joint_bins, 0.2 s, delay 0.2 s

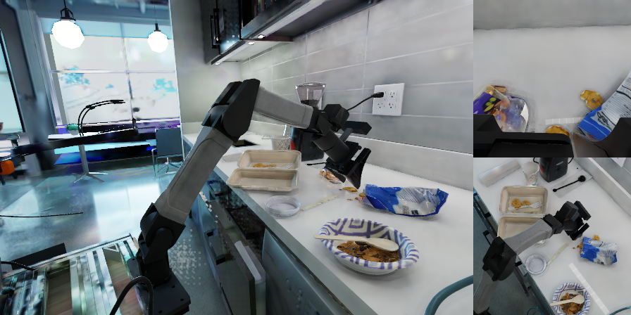R joints -7 129 110 -25 11 9, 575 -97 24, 68 -28 -68, -37 -93 1, 58. Camera -103 -444 283, 58 78 -23, 80 -60 -4

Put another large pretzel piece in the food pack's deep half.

128 130 129 128 129 128 200
